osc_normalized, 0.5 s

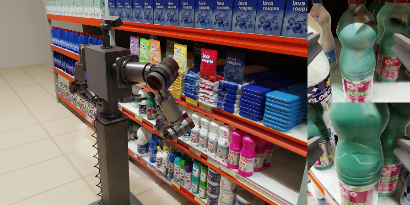R 386 0 169, 70 71 -9, 71 -70 -1, 82. L 359 236 204, 100 -5 -8, -5 -100 1, 81. Camera -766 -1443 892, 55 76 -34, 81 -59 0

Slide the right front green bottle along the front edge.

[0.065, 0.052, 0.016, 0.000, 0.000, -0.001, -1.00, 0.000, 0.000, 0.000, 0.000, 0.000, 0.000, -0.99]
